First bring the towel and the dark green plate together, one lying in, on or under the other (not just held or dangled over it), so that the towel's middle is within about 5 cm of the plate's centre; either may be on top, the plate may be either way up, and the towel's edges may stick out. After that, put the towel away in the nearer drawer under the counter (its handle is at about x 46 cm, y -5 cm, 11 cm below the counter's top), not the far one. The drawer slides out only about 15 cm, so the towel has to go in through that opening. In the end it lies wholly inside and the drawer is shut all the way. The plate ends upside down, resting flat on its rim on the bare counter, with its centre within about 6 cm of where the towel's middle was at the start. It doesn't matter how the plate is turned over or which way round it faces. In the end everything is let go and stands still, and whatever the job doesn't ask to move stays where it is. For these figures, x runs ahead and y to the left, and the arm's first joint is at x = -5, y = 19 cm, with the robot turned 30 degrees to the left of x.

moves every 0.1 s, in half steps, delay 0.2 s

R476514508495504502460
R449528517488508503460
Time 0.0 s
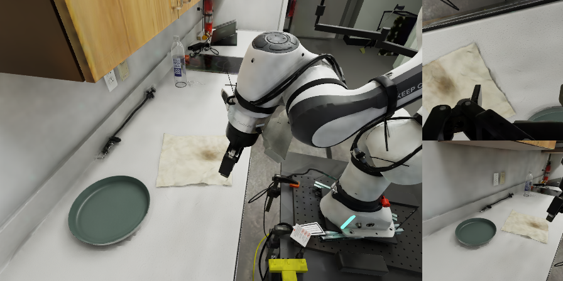C542 R515616352486598514458507410088e638516341

R430540526483512503460
R415548532479516503462
R407550530477516502472
R404550529475516501481
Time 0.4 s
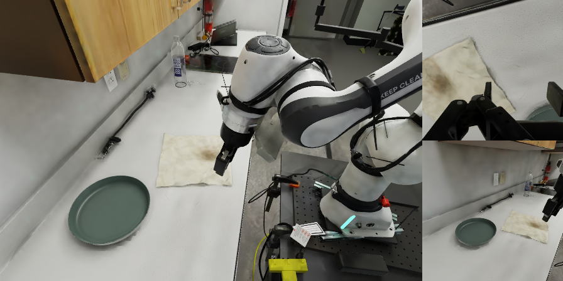C542 R510619354484598511455503411060e632514342

R402548528475516501491
R400548527476514504500
R402546528476512504500
R401548530476512504500
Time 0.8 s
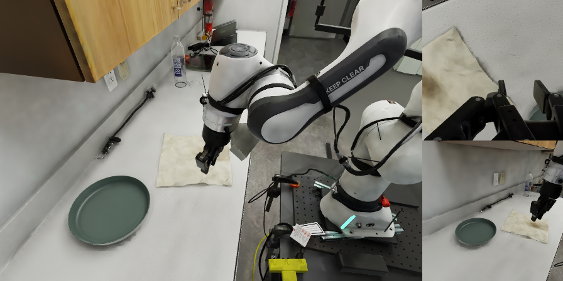C542 R498626359482598503447493415036e616511347

R403548530476512504500
R402548532478512505500
R402548532478510505500
R400548531478510505500
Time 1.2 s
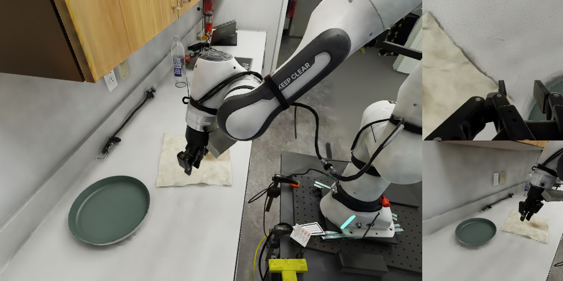C542 R486633363480598494441483421036e601512353

R400548531478510505500
R399548533479510506500
R398548535479512506500
R401548534479512507500
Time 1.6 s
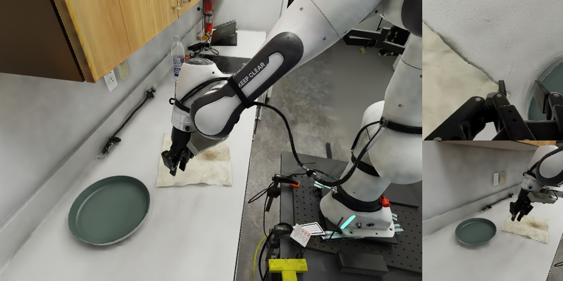C542 R474640367477596485436474427036e587516359

R398548530481510506500
R403548526484506506500
R408542520487504505500
R427532513488502505500
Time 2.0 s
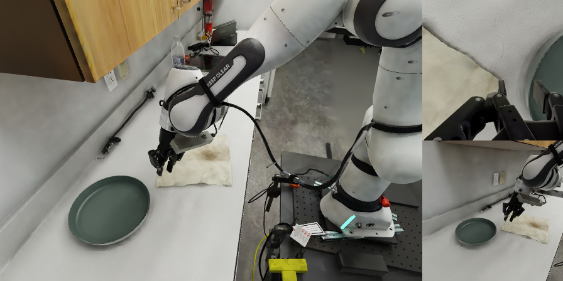C542 R462646371474594479432466435036e575522364

R437526507491502505500
R445518502494500504500
R451514500495498502500
R456512499
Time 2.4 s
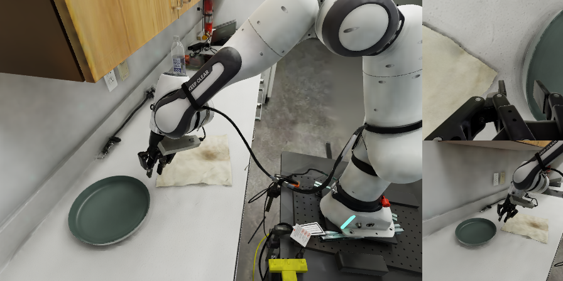C542 R452652374472593476431463438036e567528368

R463512498
R470512497
R475510497
R477510498
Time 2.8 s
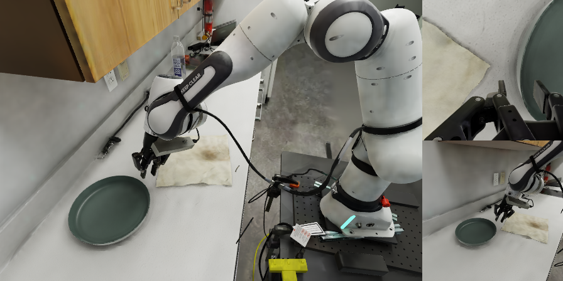C542 R447654374471592475431462438036e563532369

R477510498
R483508498
R489506499
R494504499
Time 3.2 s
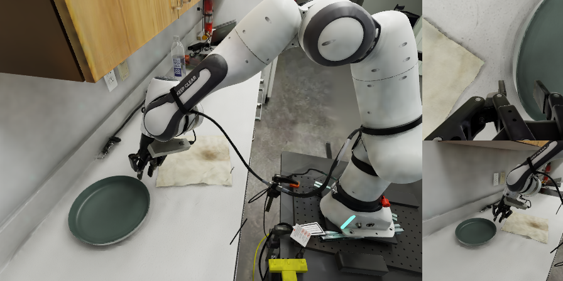C542 R444655374470592475432461438036e561534370

hold
hold
hold
hold
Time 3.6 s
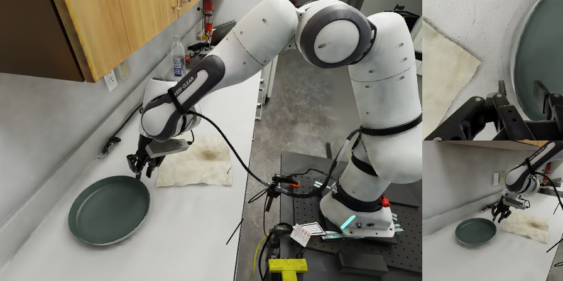C542 R443655374471592474432461438036e560535370

hold
hold
hold
hold
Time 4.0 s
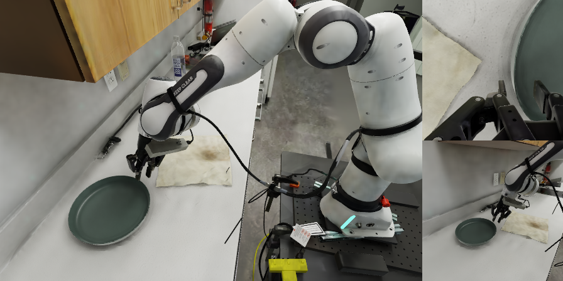C542 R443656374472592473432461438036e559535370

hold
R505512489
R510524480
R512528479
R510532480
R505530485
R501528489
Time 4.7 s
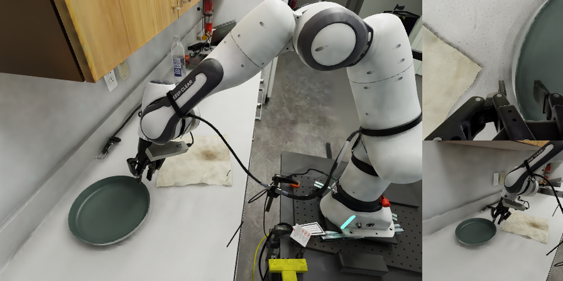C542 R444658372473592473432462437036e558536370

R500520491500504504500
R497516492500504504500
R495514493500504504500
R494516490500504504500
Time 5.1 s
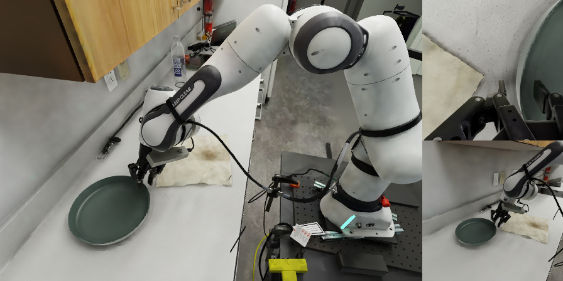C542 R444662370474593473432463437036e557537370

R492516489500504504500
R491514491500504504500
R492510494500504504500
R493504496497504505500
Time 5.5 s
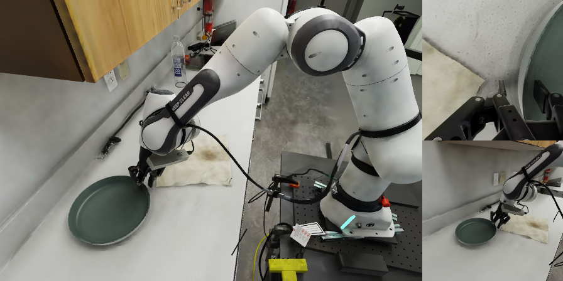C542 R444665370474593474432463437036e556538370

R492500498497504505500
R492498498497504505500
R492498498497504505500
R495498497
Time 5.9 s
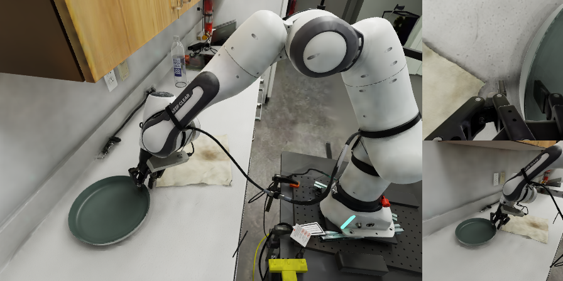C542 R444666369473593474432463437036e555539370

R497500496
hold
hold
R504500500
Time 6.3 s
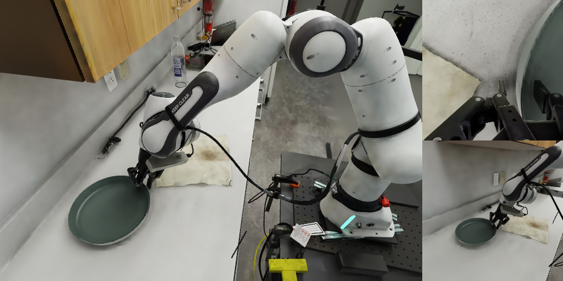C542 R442665369471592474431461439036e555539370

R504500500
R504500500
R504500500
R504500500
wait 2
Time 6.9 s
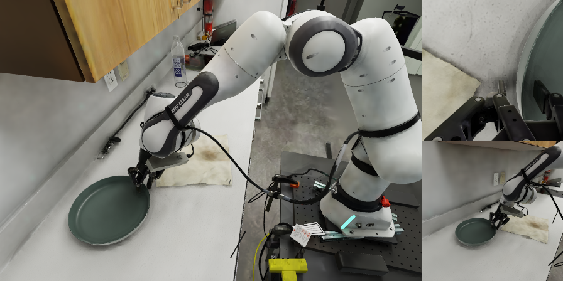C542 R442666369471592473431461439036e555539370

hold
hold
hold
hold
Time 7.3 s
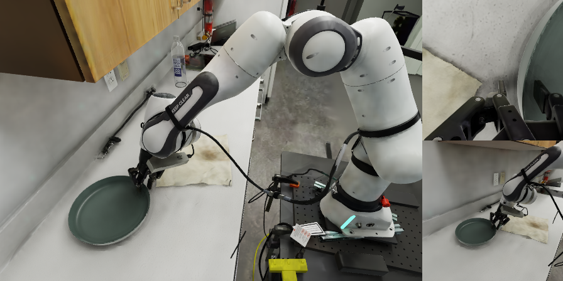C542 R443666369471592473432461439036e555539370

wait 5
R502498501501500498464
R503498499501500498464
R503498499501500498467
R503500499501500498477
R501500498501500498487
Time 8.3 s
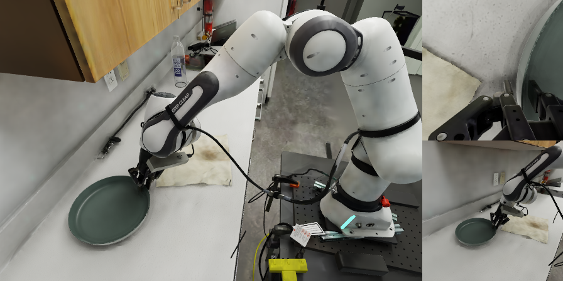C542 R443665369471592473432460439018e555539370

R500502500
hold
hold
hold
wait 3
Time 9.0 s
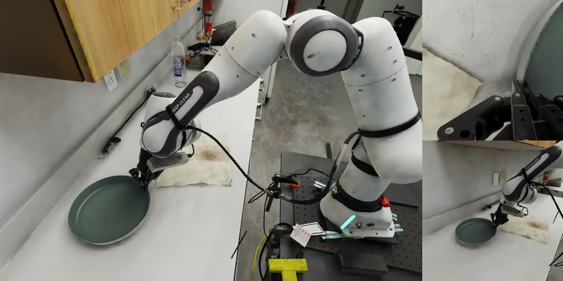C542 R443665369471592474432461438004e555539370

hold
hold
hold
hold
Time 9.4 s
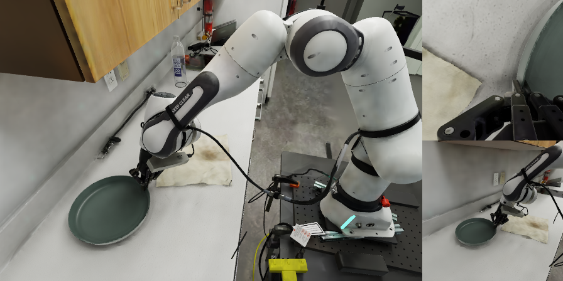C542 R443665369471592474432461438004e555539370

hold
R501470503
R503440504
R508416511
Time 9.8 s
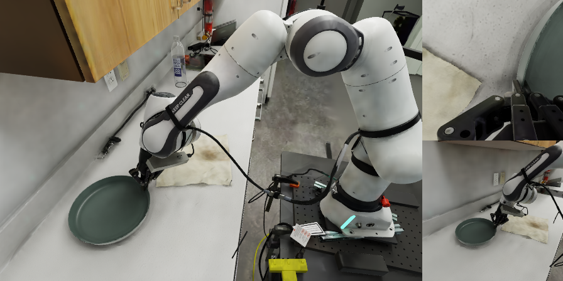C542 R443665369472592474431461438004e556538370

R513398515
R533410532
R555430547
R553458542
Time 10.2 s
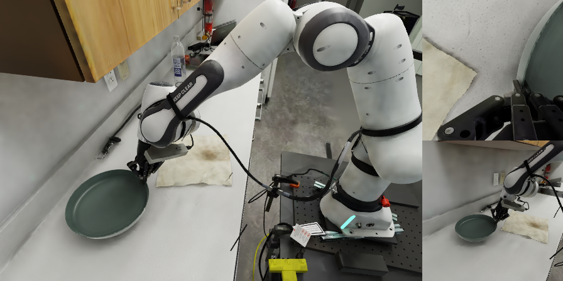C542 R443656370472592473431462438004e559535369

R563478549
R566488552500496504497
R569492554500494504497
R574490558499494506497
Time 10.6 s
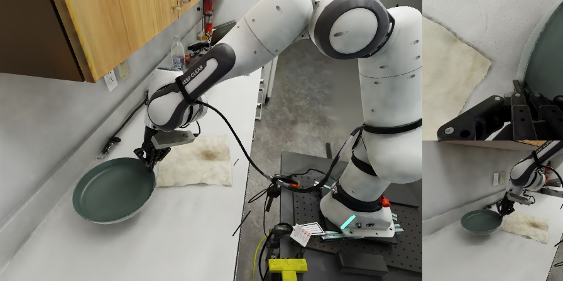C542 R450650377473593475429463440004e566529370

R574488558498496508497
R571484555498496508497
R574484554498496508497
R573484556498496508497
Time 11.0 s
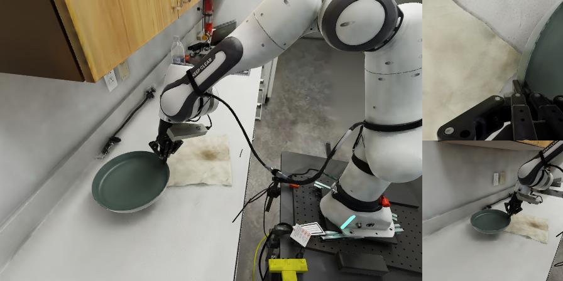C542 R460651388474593475429464439004e571526372

R569484554498496508497
R570484557500496509497
R572484557500496509497
R569484556500496509497
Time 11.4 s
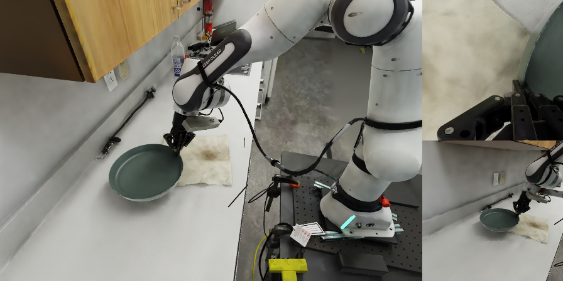C542 R471651397474593474429463440003e576524373

R570484557501496507497
R569484558501496507497
R567484555500496509497
R566484557500496509497
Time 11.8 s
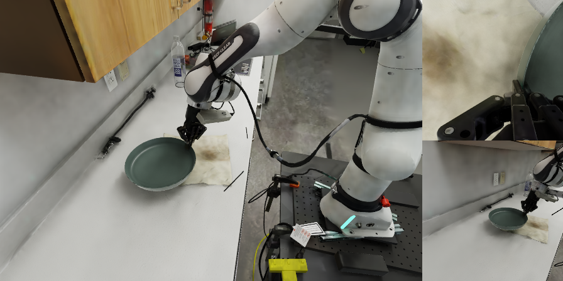C542 R481651407474593474429464440003e581522374

R567486559500496509497
R563486558500496509497
R563488558500496509497
R563490558500496509497
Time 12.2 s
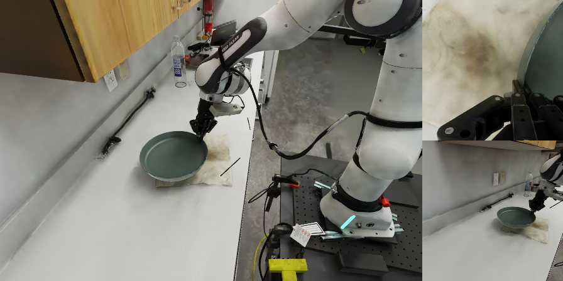C542 R492650416474593474429464440003e585520375

R557490552502496510497
R549502546502496510497
R542514541502496510497
R525512526502496510497
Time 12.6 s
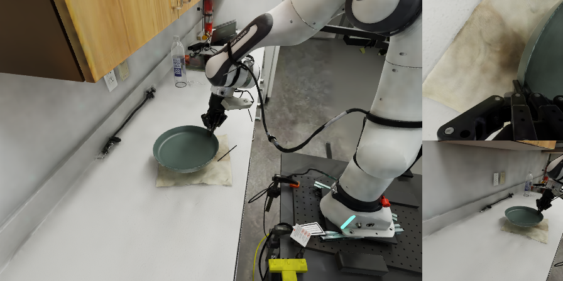C542 R502651426475593474429464440003e587519377

R512524517502496510497
R500534509502496510497
R494542508502496510497
R492536512503496508497
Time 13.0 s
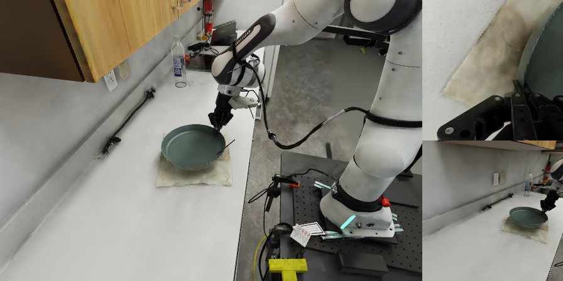C542 R508653429474593473429463440003e588520378

R490534515505498509497
R488528516505498509497
R487526518506498510497
R487524518506498510497
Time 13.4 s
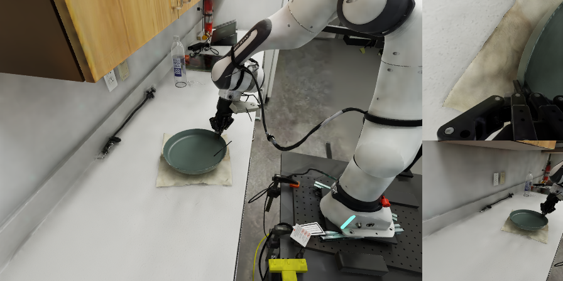C542 R509658428475593472430463440003e587521380

R485524517506498510497
R485524517504498511497
R483524516504498511497
R483518516504498511497
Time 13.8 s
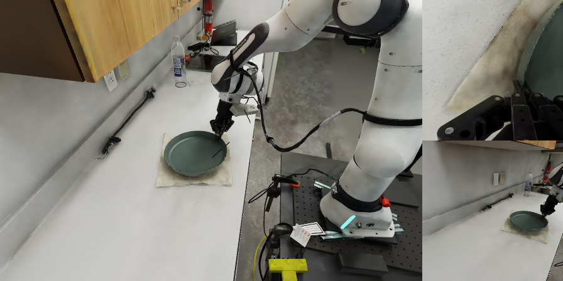C542 R509661429475593472430463439003e585522382

R482512518506500510497
R482508518506500510497
R481508515506500510497
R482508514505500509497
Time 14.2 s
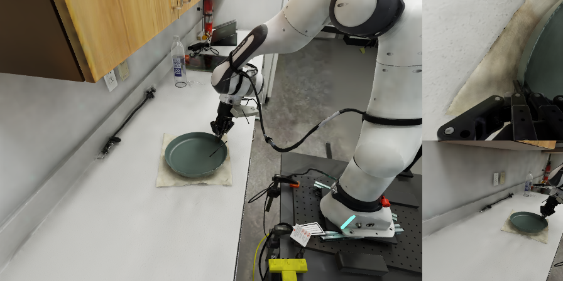C542 R509663429475592471430462439003e585523383

R482508514505498509497
R486508511504498506497
R489504508502498505497
R493502505
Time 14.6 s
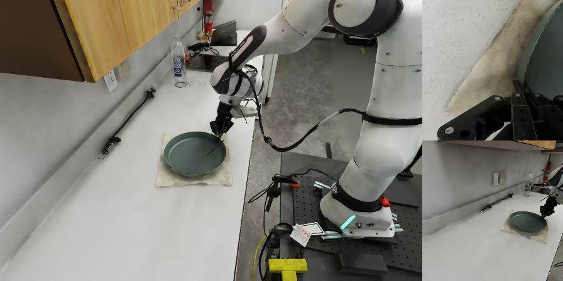C542 R508663430473592473431461439003e584523383

R496500503
hold
hold
hold
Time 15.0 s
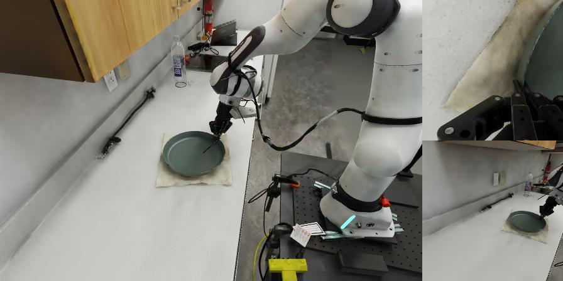C542 R507664431471592473432461438003e584524384

hold
R501498498500500500529
R501498498500500500529
R501498498500500500527
R503500499501500498517
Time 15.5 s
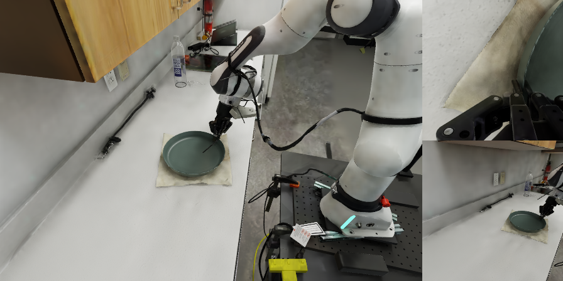C542 R507664431471592473432460438011e584524384

R503500499501500498508
hold
hold
hold
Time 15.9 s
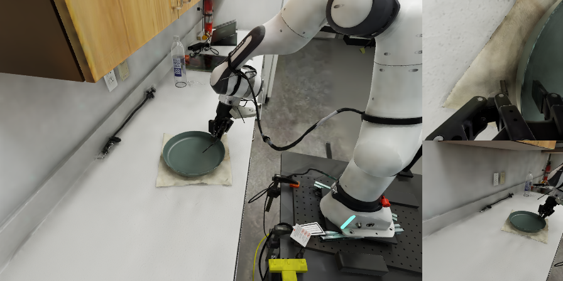C542 R507664431471592473432460438033e584523384

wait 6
R516464512
R529430523
R550424538499512502500
R568428544497520505500
R569448536496522505500
R577472533495526506500
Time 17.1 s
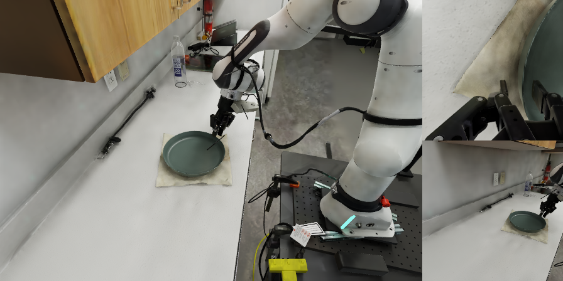C542 R509657435470592476431462439033e587522382

R576486531494532508500
R577494533494534508500
R580496541497536510500
R580496546499536511500
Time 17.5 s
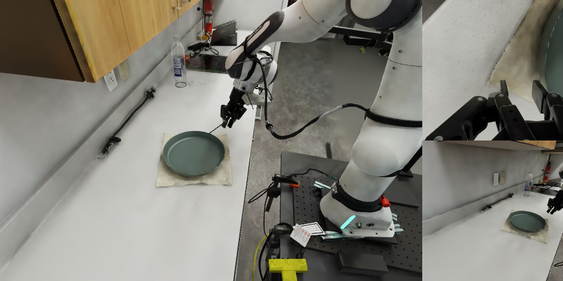C542 R521653443466592480424460449033e593519380

R577496547501534512500
R579496548501534512500
R578496549501534512500
R578494549501534512500
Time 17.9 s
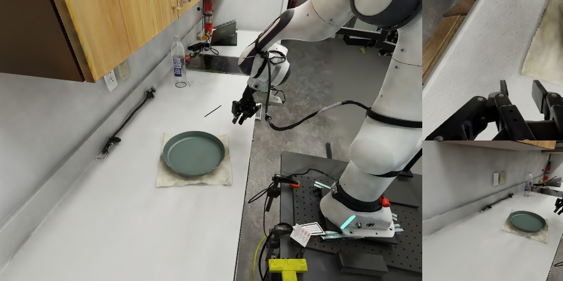C542 R532654451460591486416458465033e597518380

R577494551501534512500
R579494552503534512500
R577496551503532512500
R577500551503532512500
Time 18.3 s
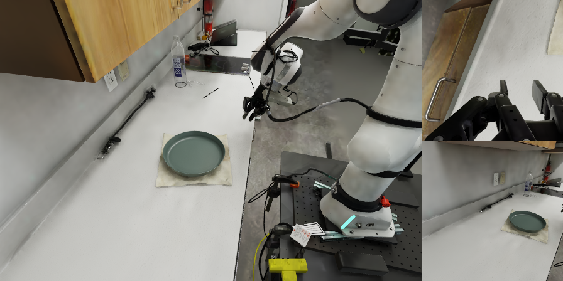C542 R544655459455589493413455481033e600517381

R577504553503532512500
R569506549503530512500
R566522552503530512500
R563540553502528514500
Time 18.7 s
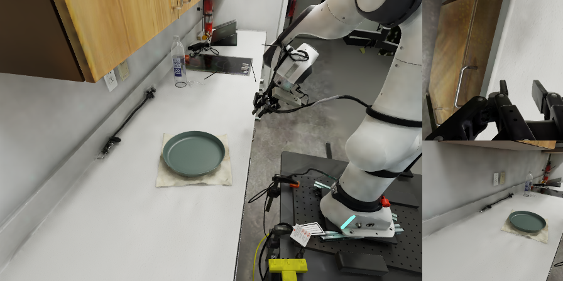C542 R556655467451587502413451496033e602518383

R548542543502522510500
R541560544501516512500
R530574548502514514500
R520568545502510514500
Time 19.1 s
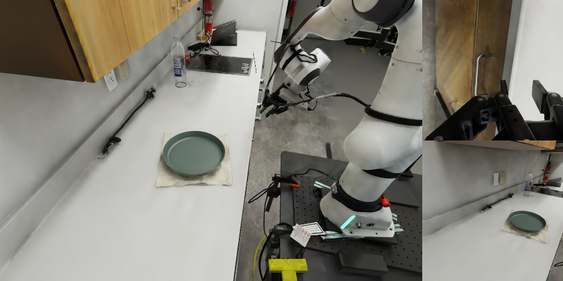C542 R566658472447585509416447509033e603519386

R515580543501508516500
R509584540503506517500
R503584539503504517500
R499566533504502515500
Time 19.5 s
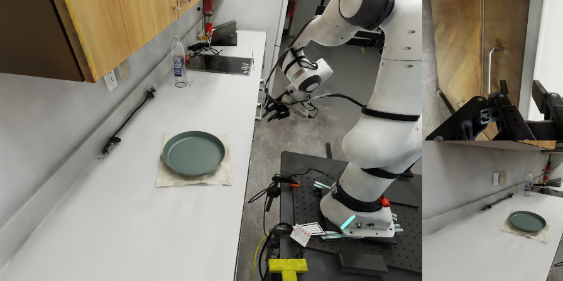C542 R570668475444582512419443514033e602524395

R498558532504502515500
R496548531505502513500
R495542529505502513500
R494538526505502512500
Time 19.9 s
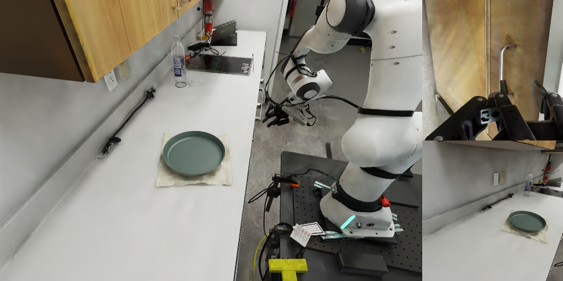C542 R571677478441579512422439516033e601530403

R493534523504502511500
R494530522504502511500
R494528522504502511500
R494526522506502510500
